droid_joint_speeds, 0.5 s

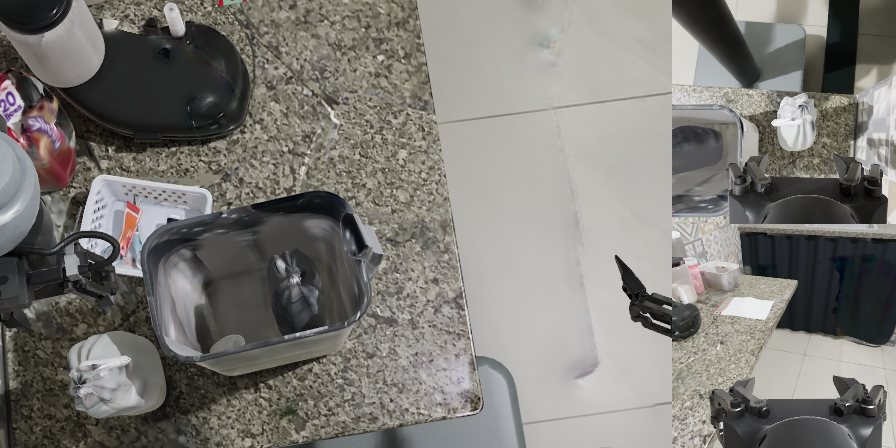R joints 44 -61 -106 139 42 -19 -16, 310 -328 243, 81 22 -54, 27 -96 2, 89. L joints 96 34 -59 -120 -12 -41 69, 304 266 310, -19 -1 -98, -9 100 1, 76. Camera 115 33 1337, 23 -3 -97, -14 -99 0

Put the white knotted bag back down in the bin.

[0.00, 0.00, 0.00, 0.00, 0.00, 0.00, 0.00, 0.00, 0.42, -0.05, 0.00, -0.05, 0.47, 0.20, -0.28, 0.14]
